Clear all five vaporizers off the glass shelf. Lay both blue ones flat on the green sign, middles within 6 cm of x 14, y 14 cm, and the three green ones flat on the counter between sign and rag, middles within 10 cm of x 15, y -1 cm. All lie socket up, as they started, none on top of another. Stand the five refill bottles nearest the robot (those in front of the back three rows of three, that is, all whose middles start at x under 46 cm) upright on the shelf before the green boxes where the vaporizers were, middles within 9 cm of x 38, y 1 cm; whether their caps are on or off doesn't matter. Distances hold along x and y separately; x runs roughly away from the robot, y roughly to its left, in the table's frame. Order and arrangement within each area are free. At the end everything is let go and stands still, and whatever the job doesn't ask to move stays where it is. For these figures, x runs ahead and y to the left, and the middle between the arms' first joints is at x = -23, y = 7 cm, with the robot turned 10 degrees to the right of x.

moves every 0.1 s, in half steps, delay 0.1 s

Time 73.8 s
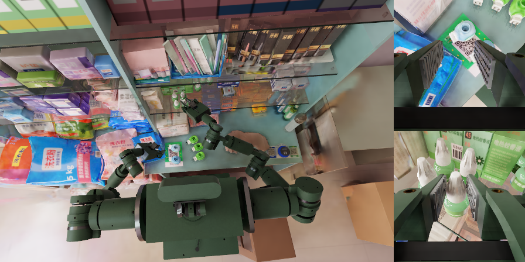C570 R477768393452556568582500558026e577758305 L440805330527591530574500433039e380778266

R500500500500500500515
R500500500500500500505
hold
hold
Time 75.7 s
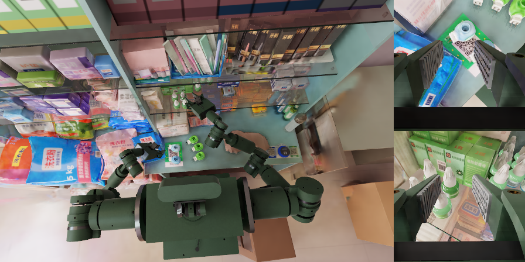C570 R487757397459556572587500549041e575756307 L440805330527591530574500433039e380778266

R574518599500530498500e480490503
R548514559498520498500e486492503
R515506521498506500500e494496502
R502500502
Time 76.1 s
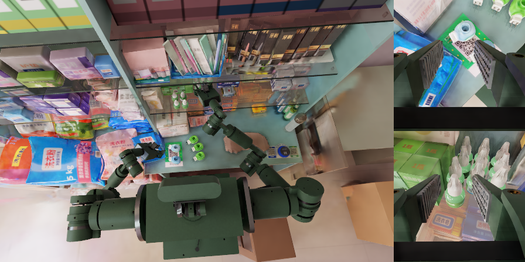C570 R500760415473556578595500532041e572754308 L440805330527591530574500433039e380778266

hold
hold
hold
R494508506500506500495
R489516511500510500495
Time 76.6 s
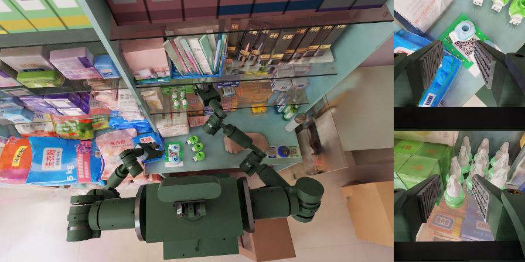C570 R500760415474556578595500531041e571754308 L440805330527591530574500433039e380778266

R489516511500510500500
R491516513500508500500
R493516514
R495518514500504500500
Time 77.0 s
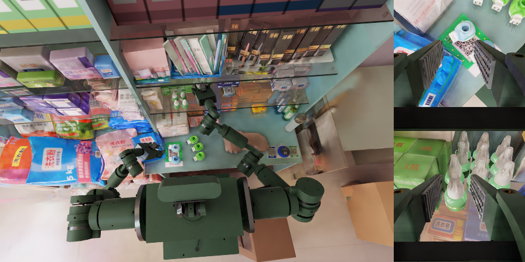C570 R498764418479557580597500525036e567752308 L440805330527591530574500433039e380778266

R495518514
R495518514
R497514512
R499510508
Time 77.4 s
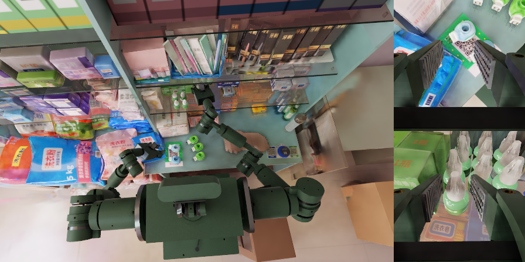C570 R497768421480556580597500523036e566751308 L440805330527591530574500433039e380778266

R500504504500500500480
R500500500500500500480
R500500500500500500487
R500500500500500500492
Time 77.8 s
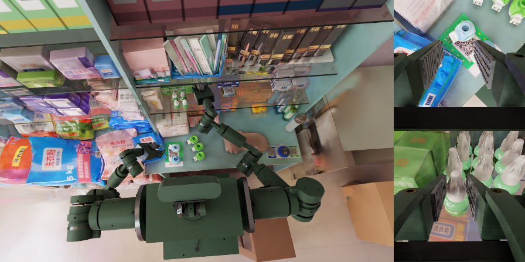C570 R497769422480556580597500524025e566751308 L440805330527591530574500433039e380778266

R500500500500500500492
R500500500500500500492
R500492496
R501486492
R500472470
R501458448
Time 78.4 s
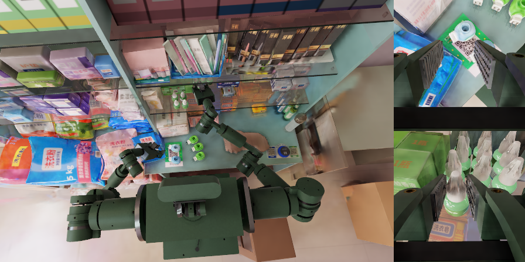C570 R497767420481557580597500523025e566751308 L440805330527591530574500433039e380778266

R499464452
R498474464
R499488482
R498498496
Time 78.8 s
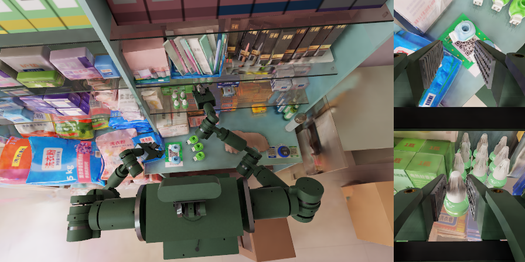C570 R497760411481557580597500523025e565753306 L440805330527591530574500433039e380778266

hold
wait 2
R479512485500494500490e501508490
R439536456500484500490e496522474
R431540451500482500490e494522472
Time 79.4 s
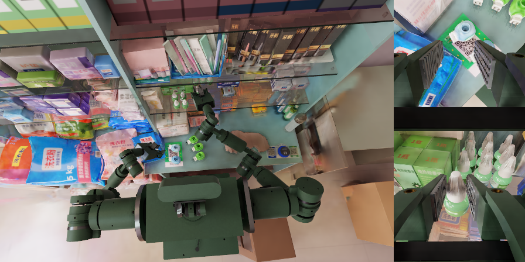C570 R493762408477556579596500527025e565754304 L440805330527591530574500433039e380778266

R468520476500492500490e499510486
R496504494
hold
hold
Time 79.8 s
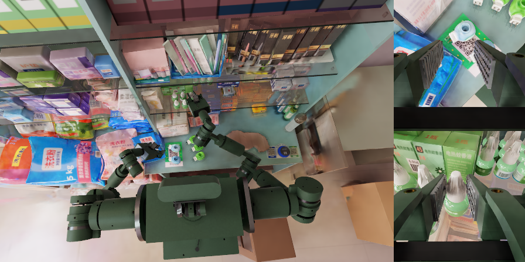C570 R487766403473556578594500533025e565757301 L440805330527591530574500433039e380778266

hold
R500508500
R500516500
R500514500
R500508500
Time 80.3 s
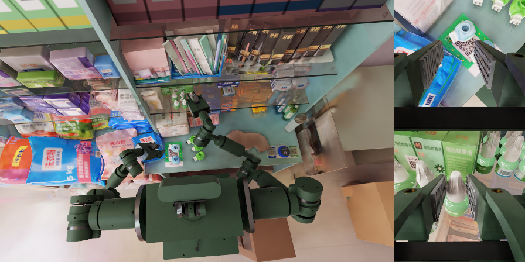C570 R487768403473556578594500533025e565757301 L440805330527591530574500433039e380778266

R500504500500500500519
R500502500500500500519
R502500500500500500515
R502500500500500500505
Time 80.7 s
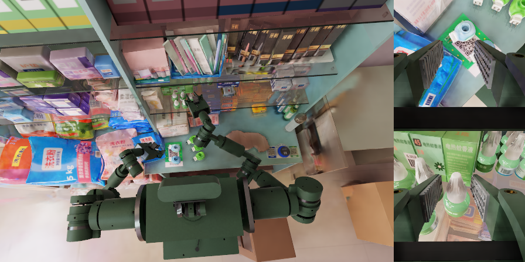C570 R487768403473556578594500533040e565758300 L440805330527591530574500433039e380778266

hold
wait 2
R505490486
R510480471
R515466451
